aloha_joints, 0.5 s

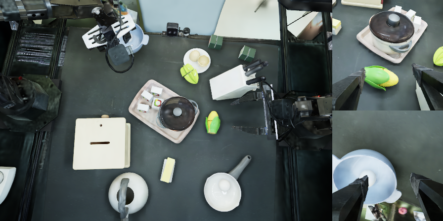R joints 32 1 25 1 59 93, -192 -174 113, -5 5 -100, 48 -87 -7, 49. L joints 6 -42 83 8 -17 -17, 21 206 126, 5 -91 -42, -98 -13 17, 59. Camera 162 7 754, -22 -1 -97, -6 100 0
[0.108, -0.725, 1.442, 0.148, -0.297, -0.298, 1.00, 0.551, 0.019, 0.430, 0.015, 1.035, 1.620, 0.83]

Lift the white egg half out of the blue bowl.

[0.108, -0.725, 1.442, 0.148, -0.297, -0.298, 1.00, 0.624, 0.236, 0.253, 0.205, 1.026, 1.733, 0.81]
